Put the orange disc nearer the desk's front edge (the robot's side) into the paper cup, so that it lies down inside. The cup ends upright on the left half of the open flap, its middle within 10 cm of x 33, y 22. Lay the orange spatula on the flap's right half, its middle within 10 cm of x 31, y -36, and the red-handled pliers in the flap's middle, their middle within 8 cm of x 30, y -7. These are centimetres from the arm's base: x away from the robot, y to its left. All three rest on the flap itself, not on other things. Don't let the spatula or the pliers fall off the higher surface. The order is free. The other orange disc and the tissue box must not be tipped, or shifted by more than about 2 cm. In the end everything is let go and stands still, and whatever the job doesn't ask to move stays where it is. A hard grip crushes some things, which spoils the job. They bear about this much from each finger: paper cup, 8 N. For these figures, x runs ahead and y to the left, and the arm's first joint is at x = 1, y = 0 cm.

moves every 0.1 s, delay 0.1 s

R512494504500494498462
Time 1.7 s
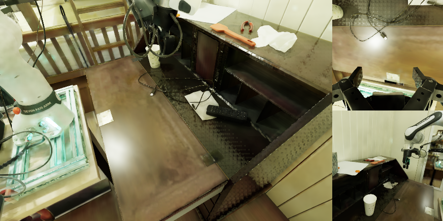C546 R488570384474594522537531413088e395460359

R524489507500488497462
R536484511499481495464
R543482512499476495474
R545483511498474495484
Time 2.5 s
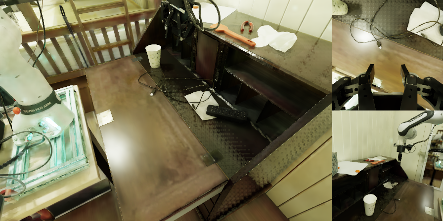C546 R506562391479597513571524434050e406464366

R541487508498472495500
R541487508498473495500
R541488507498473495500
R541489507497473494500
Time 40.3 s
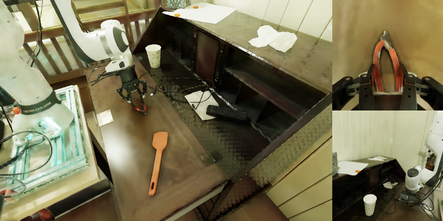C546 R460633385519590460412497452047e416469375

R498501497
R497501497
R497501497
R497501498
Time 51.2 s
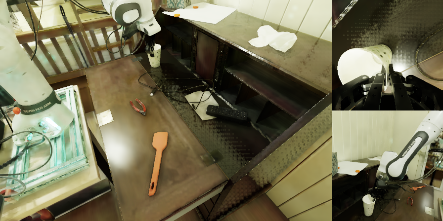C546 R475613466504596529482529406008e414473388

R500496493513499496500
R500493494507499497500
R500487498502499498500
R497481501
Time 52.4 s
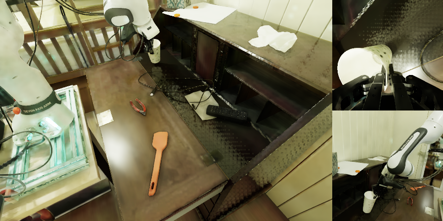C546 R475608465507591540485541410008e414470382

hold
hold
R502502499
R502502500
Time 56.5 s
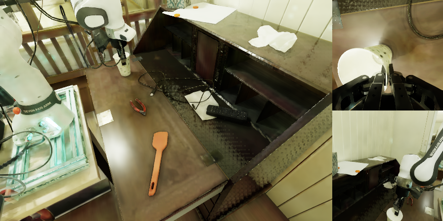C546 R436613448490597521535523409008e396463379

R501502501
hold
hold
hold
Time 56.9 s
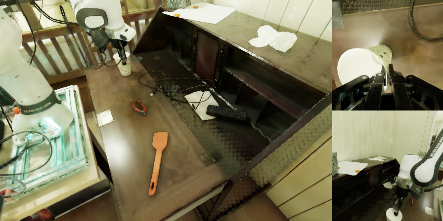C546 R437614449491597521537523410008e396463379

hold
hold
R500499499500500500540
R500499499500500500540
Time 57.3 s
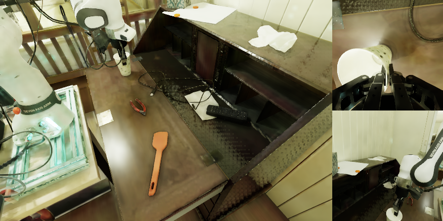C546 R437614449491597521537523410009e396463379

R501489498500500500537
R503479496500500500528
R508458496500500500519
R513439496500500500510
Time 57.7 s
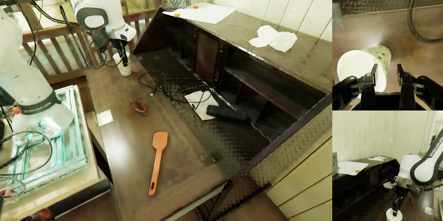C546 R437612449491597521537523410041e394462378

R521424501499498499500
R527417505497497498500
R532418509495496498500
R535422513494496498500
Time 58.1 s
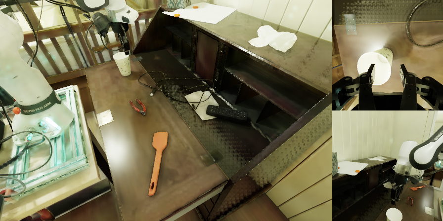C546 R445591451493598520542521412048e382460372

R538429517494496499500
R541434521493496499500
R547440524493496500500
R551444527493496500500
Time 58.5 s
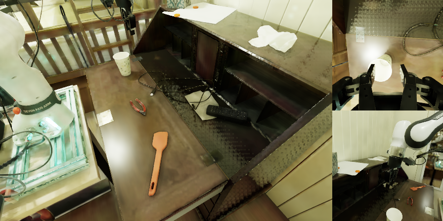C546 R455573455496599515549515414048e379459371

R551457527494497501500
R549468525494498502500
R547477523494499502500
R535485518495500502500
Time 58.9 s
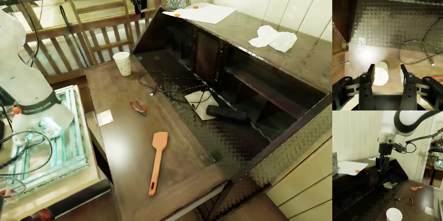C546 R471559463498600510555509417048e390461374

R536489518495500502500
R538491518495500501500
R543491520495499500500
R534493518496500501500
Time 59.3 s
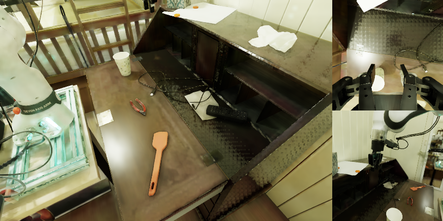C546 R482556468499600507558506419048e402464377

R535497520496500501500
R538500520495500501500
R543501521494500500500
R535501518495501500500
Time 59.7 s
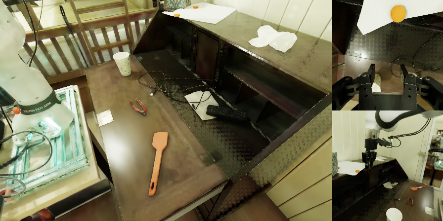C546 R492557473500600505561504421048e413469381

R535504518496502500500
R533505516496502500500
R531504514496502500500
R528504513496502500500
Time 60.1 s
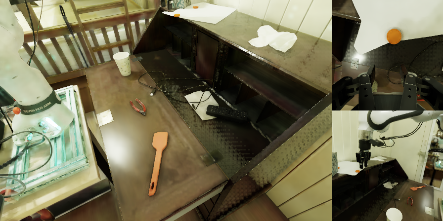C546 R501559478500600504562503422048e422476386

R522502510496502500500
R518501508496502500500
R515501506496502500500
R513500505496502499500
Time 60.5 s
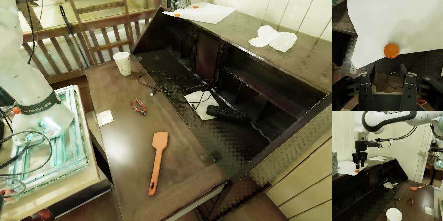C546 R506561481499600503562503422048e427481389

R512500504496502499500
R511500503496502499500
R511500503496502499500
R511500503496502499500
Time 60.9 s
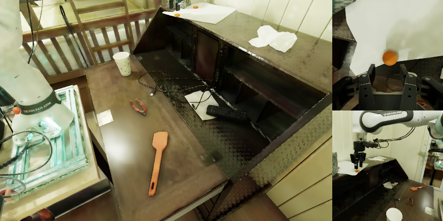C546 R509562482499600503562503422048e429484391

R508499502496502500500
R505498500496502500500
R503497499496502499500
R502496498496502499500
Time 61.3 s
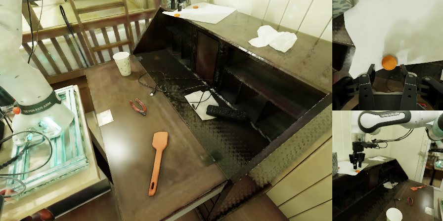C546 R511563483499600503562503421048e431487392

R501495498496501499500
R501495498496501499500
R501496499497501499500
hold
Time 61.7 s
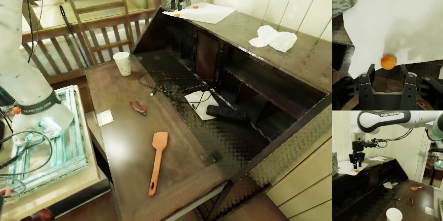C546 R511562483499600501562501421048e431487393

hold
hold
hold
hold
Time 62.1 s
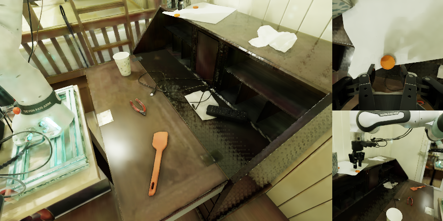C546 R512562483500600500561500421048e431487394

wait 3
R499505500
R500509500
R500510500
R500512501
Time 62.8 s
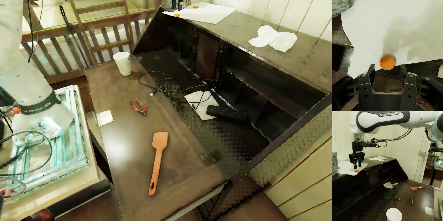C546 R512563483499600500561500421048e431488394

R500512501
R500512501
R501510502
R501510501
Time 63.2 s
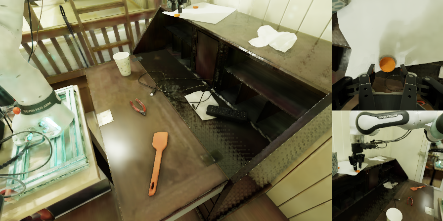C546 R511566483498600499561500421048e432489395

R501511501
R500511501
R500509501
R500506501
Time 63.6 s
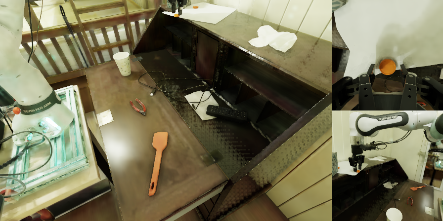C546 R511568483498600499561500421048e432489395

R501504500
R501503500
R501503500
R501503500
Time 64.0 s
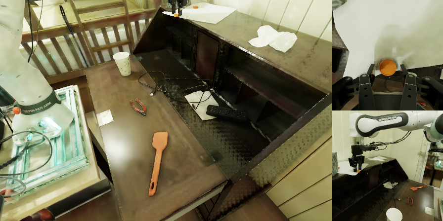C546 R512568483498600499561501421048e432489395

R500503499
R499501498
R498499498
R498497497
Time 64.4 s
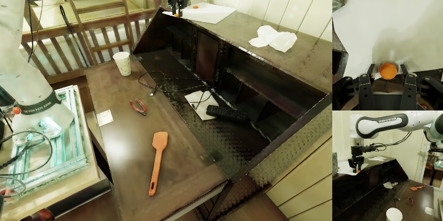C546 R512570484499600500561501421048e432489395

R498496498
R499497498
hold
hold
